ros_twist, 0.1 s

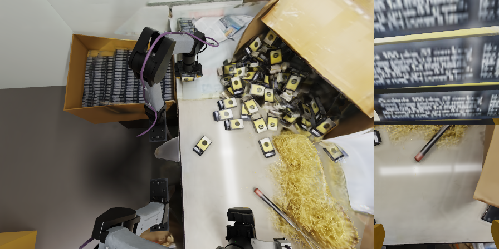R 278 -233 316, 46 0 -89, 0 -100 -1, 93. L 164 414 27, 0 -1 -100, 100 0 0, 80. Camera 130 -54 837, 2 25 -97, 100 -6 0

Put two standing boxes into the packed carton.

right_twist: {linear: {x: 0.000, y: 0.000, z: 0.000}, angular: {x: 0.00, y: 0.00, z: 0.00}}
right_gripper: {position: 0.093}
left_twist: {linear: {x: 0.000, y: 0.000, z: 0.000}, angular: {x: 0.00, y: 0.00, z: 0.00}}
left_gripper: {position: 0.063}
